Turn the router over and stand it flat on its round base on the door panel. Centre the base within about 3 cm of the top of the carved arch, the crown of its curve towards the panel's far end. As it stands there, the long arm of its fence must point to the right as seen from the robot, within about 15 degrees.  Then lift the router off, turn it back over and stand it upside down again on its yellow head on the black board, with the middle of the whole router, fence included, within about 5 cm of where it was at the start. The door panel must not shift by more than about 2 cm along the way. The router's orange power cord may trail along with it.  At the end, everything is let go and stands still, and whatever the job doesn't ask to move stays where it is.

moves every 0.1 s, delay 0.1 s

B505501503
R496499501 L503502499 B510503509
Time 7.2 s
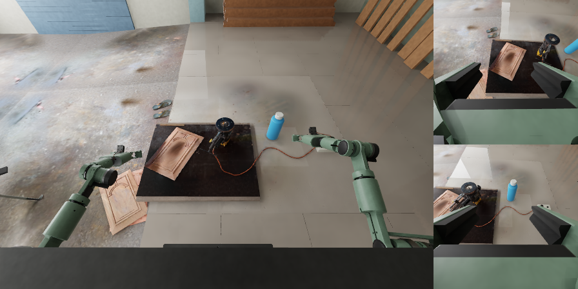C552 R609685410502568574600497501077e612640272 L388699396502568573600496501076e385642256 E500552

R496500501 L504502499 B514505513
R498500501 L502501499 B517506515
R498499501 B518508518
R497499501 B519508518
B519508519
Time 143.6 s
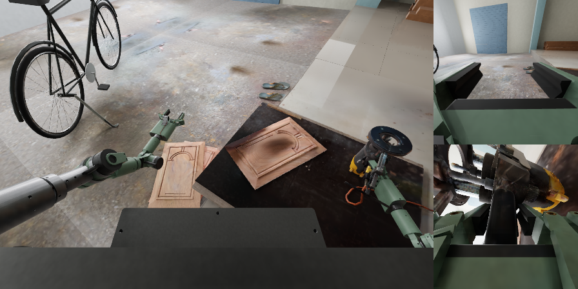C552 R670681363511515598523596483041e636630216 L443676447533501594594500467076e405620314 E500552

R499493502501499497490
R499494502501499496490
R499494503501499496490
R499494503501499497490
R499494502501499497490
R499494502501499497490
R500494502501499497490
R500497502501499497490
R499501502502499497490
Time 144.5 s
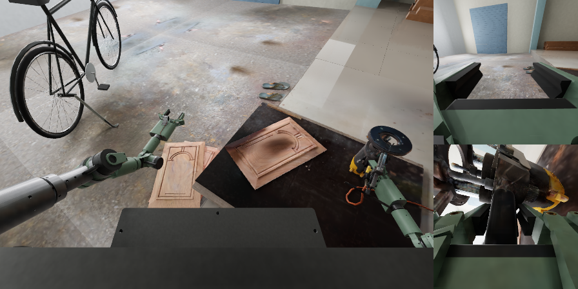C552 R670681363510515598523596483041e637630216 L443676447533501594594500467076e405620314 E500552

R499502501502499497490
R500501501501500497490
R500497502501499496490
R499497502501499496490
R499498502501499496490
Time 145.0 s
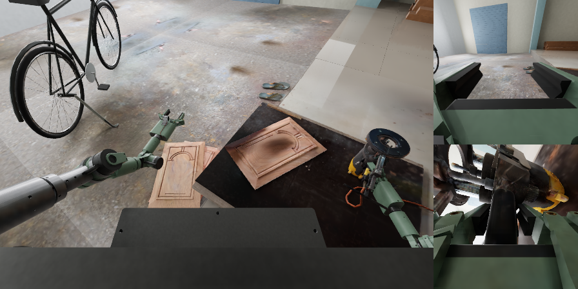C552 R670684362510515598523596483041e635631217 L443676447533501594594500467076e405620314 E500552

R499498502501499497490
R499499502
R500498502500499498490
R500498502
R499499502
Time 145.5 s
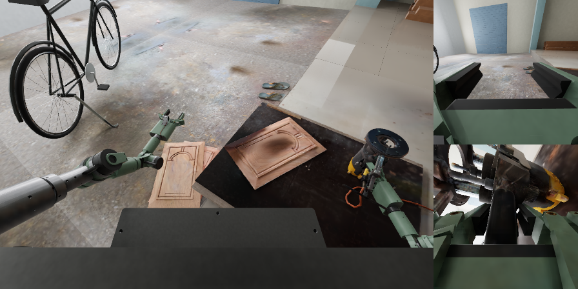C552 R670685362509515598523596483041e635631218 L443676447533501594594500467076e405620314 E500552

R499500501
R500499501500500498490
R500499501
R500501501499500499490
R500502501
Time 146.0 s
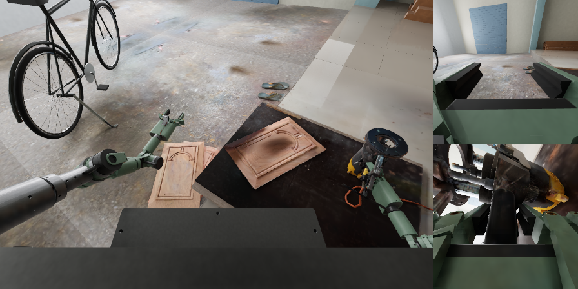C552 R670685363509515598523596483041e635631219 L443676447533501594594500467076e405620314 E500552

hold
R500501500
R500503500499500499490
R500503500
R500501501500500500514
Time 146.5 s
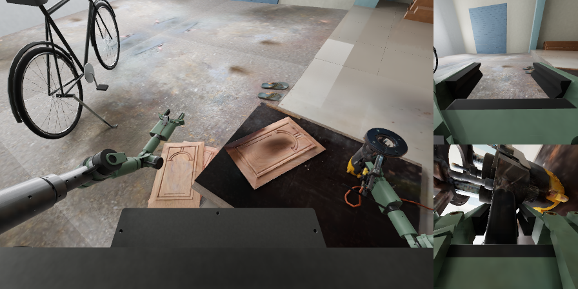C552 R669685363509515598523596483041e636631219 L443676447533501594594500467076e405620314 E500552

R500500501500499500511
R500500500500499499510
R500500500500500500505
hold
hold
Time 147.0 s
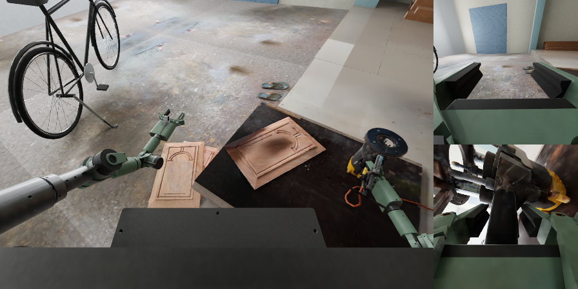C552 R670685364508515599524596484050e637631219 L443676447533501594594500467076e405620314 E500552

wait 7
R500500500501499501500
R500500500502497503500
R500500499503495505500
R500499499503494507500
R499498500504494508507
R499498500505493508507
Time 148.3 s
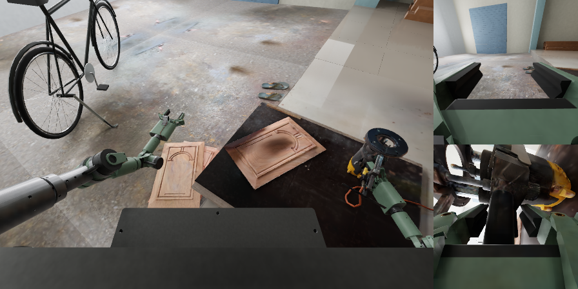C552 R669685363500511599516598489050e641631223 L443676447533501594594500467076e405620314 E500552

R499499500505493508509
R500498500505493508506
R499498499504493508508
R499498500504494507506
R502498495502497503506
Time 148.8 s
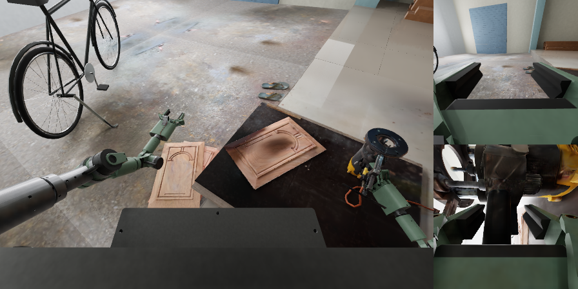C552 R669685363487502599502600498061e647630231 L443676447533501594594500467076e405620314 E500552

R505498489
R505499486
R504499488
R505499488
R505500487
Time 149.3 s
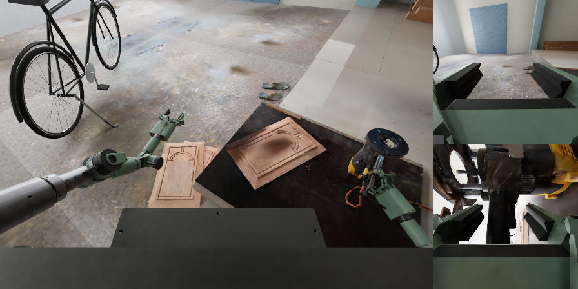C552 R670685358485501599501600499064e649629231 L443676447533501594594500467076e405620314 E500552

R505499487
R505499486
R505499486
R505499487
R505499486
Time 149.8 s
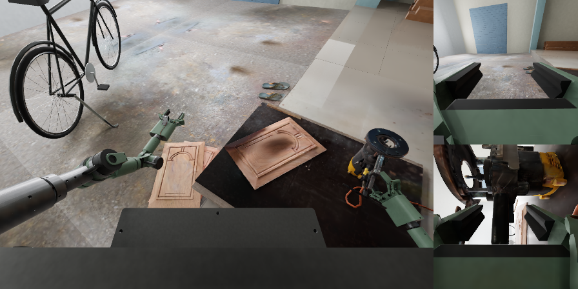C552 R672685351485501599500600499064e650628228 L443676447533501594594500467076e405620314 E500552

R505499486
R506500486
R505500486
R505499486
R505499487
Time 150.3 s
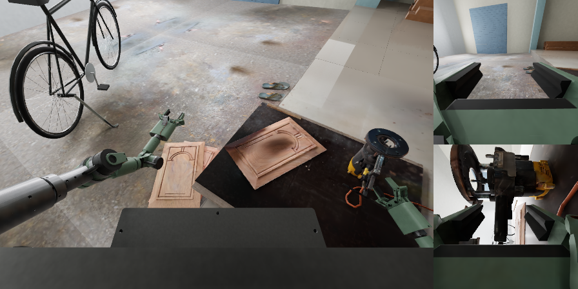C552 R675685344485501599500600499064e651626225 L443676447533501594594500467076e405620314 E500552

R505499487
R503499492
R503497492
R504494489
R505493487
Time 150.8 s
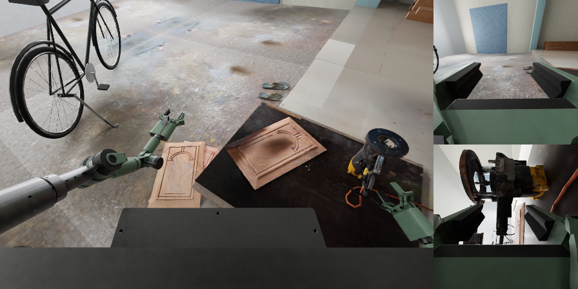C552 R677685339485501599500600499064e651625222 L442676447533501594594500467076e405620314 E500552

R505494488
R504495489
R504495490
R504495491
R502496493
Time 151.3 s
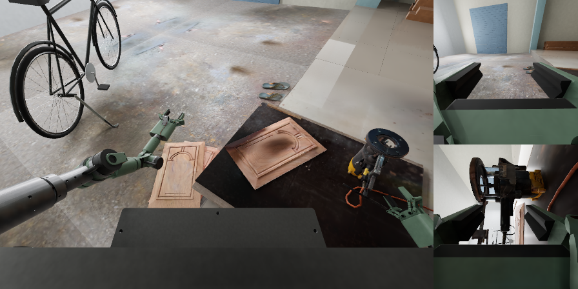C552 R680682333485502599501600499064e652623218 L443676447533501594594500467076e405620314 E500552

R502493493
R503488493
R503488492
R503488491
R503488492
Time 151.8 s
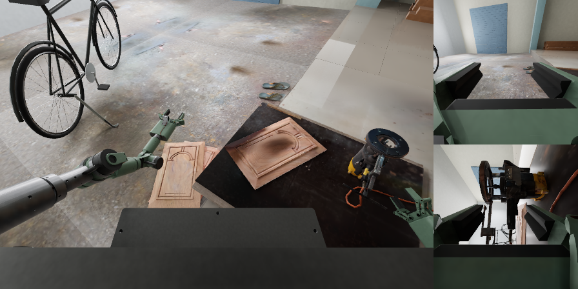C552 R681677330484501599501600499064e653620213 L443676447533501594594500467076e405620314 E500552

R502491494
R501495497
hold
hold
hold
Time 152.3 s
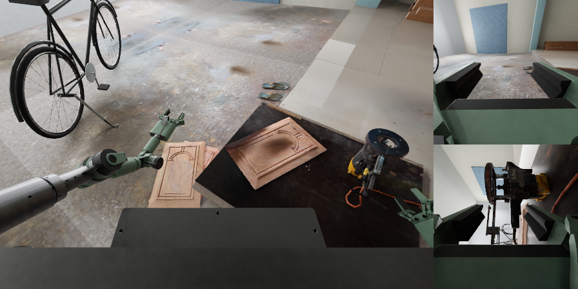C552 R682674328484501599501600499064e653618210 L443676447533501594594500467076e405620314 E500552

hold
hold
hold
hold
hold
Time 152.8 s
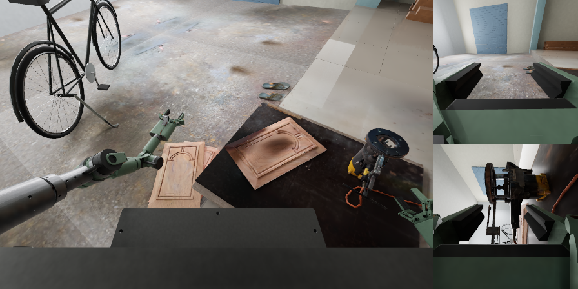C552 R682674328485501599501600499064e653618210 L443676447533501594594500467076e405620314 E500552

hold
hold
hold
hold
hold
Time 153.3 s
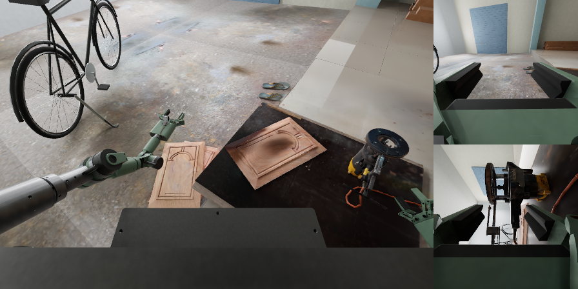C552 R682674328485501599501600499064e653618210 L443676447533501594594500467076e405620314 E500552

done
